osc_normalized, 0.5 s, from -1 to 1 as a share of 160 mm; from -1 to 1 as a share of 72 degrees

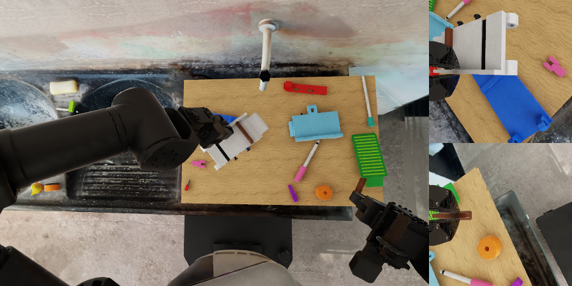R 222 -341 121, 23 -11 -97, 43 90 0, 7. L 413 23 172, 19 -33 -93, 80 60 -5, 6. Camera 281 -5 890, 12 9 -99, 1 -100 -9

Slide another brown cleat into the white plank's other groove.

[0.188, 0.277, 0.141, -0.016, -0.013, 0.209, 1.00, 0.000, 0.000, 0.000, 0.002, 0.001, 0.002, 1.00]
